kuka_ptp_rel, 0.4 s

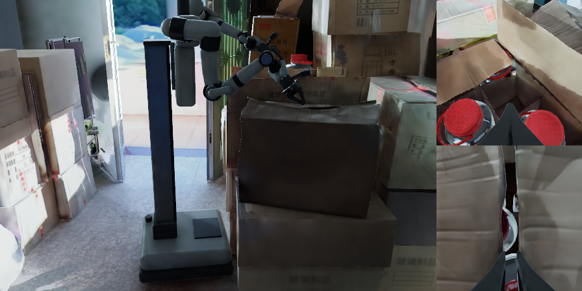R joints 8 -10 13 -137 -12 87 1, 520 -306 977, 61 -28 -74, -42 -91 0, 11. L joints -53 71 -64 -117 66 4 -6, 540 115 1104, 65 -64 -41, -70 -71 0, 0. Torso joints 709. Base. Camera -57 -1870 1370, 12 93 -34, 99 -13 0

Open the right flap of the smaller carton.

R: PTP_REL {A1 -0.13, A2 0.32, A3 -0.97, A4 -3.53, A5 -0.10, A6 0.44, A7 0.46}
R: GRIP(41.8)
SET_base({forward 0.2, left 0.0, turn_left -0.05})
